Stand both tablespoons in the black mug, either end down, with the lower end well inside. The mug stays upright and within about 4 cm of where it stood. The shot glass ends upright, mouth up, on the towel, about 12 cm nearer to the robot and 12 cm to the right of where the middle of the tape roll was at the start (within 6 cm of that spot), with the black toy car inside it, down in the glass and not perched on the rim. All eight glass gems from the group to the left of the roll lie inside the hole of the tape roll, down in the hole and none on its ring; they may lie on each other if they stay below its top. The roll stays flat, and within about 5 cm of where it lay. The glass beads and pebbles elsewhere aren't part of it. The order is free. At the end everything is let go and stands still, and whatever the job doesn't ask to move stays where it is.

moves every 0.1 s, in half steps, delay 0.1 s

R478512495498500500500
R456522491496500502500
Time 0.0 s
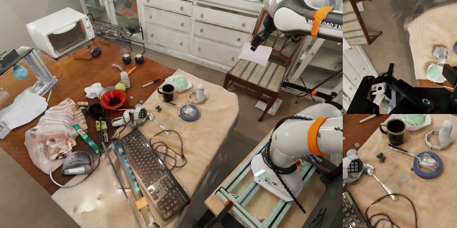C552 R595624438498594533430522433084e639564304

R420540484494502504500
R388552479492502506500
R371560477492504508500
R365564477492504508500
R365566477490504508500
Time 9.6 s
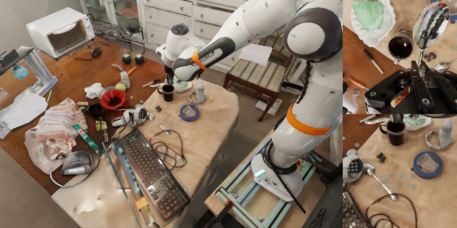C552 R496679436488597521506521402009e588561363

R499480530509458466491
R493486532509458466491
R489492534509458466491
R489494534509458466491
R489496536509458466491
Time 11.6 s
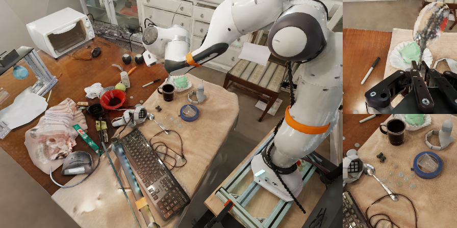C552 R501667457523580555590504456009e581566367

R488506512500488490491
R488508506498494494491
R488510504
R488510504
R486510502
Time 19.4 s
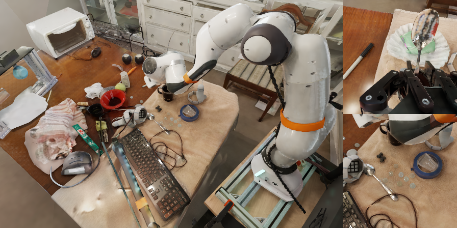C552 R499697457524579557592501461035e570577376

R502500498498500500540
R498486488498500500536
R492470480498500500528
R489454470498500500519
R487444460498500498511
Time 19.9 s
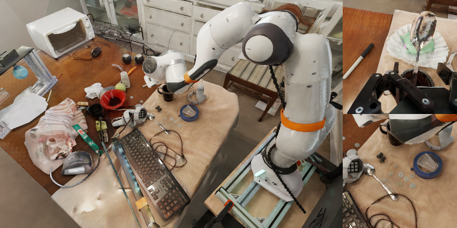C552 R498695456523579557592501461077e571575375

R493442450498516498500
R499446444498530500500
R508456438498542502500
R510464438498550504500
R512476438498554506500
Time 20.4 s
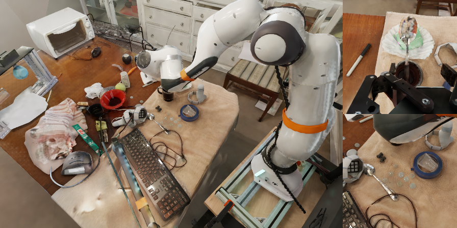C552 R499686447530580552586501450080e573572370

R514484438500556506500
R514488438500556506500
R516490438500556506500
R518492438500556506500
R520494438500558506500
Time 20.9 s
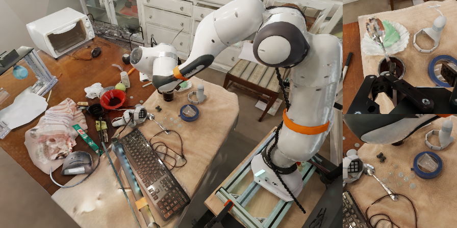C552 R505683435543582537563502422080e572571367

R521500441500558506500
R523506443500558504500
R527518449500556504500
R529526455500556504500
R533536465500556504500
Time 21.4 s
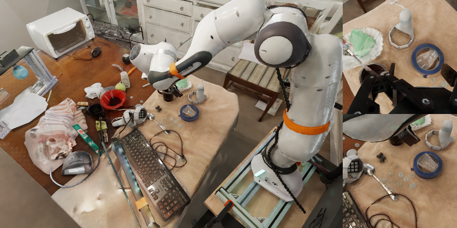C552 R511685424550584521534503406080e573570367

R539546471500558504500
R539554477498558504500
R536560483498558504500
R530564487498556506500
R524570489500556506500
